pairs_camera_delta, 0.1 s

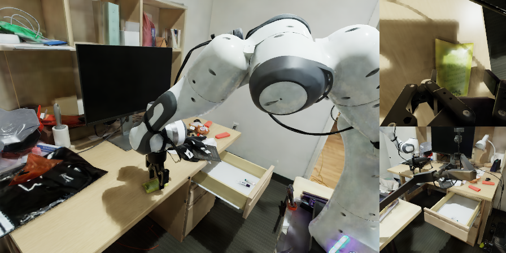R -137 231 828, -8 91 41, 61 37 -70, 75. Camera 590, 10 -90 -42

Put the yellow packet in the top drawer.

position x=-7 y=+12 z=+12 rotation rx=+0.9 ry=-1.0 rz=+0.8 grip=-1
